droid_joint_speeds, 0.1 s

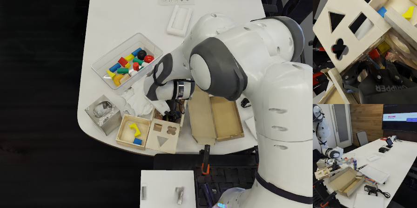R joints 24 46 2 -121 20 144 62, 370 227 45, -43 6 -90, 76 57 -33, 41. Camera -10 293 1008, 45 -2 -89, -1 -100 1

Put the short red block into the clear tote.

[0.01, -0.01, -0.01, -0.02, -0.03, 0.01, -0.04, 1.00]
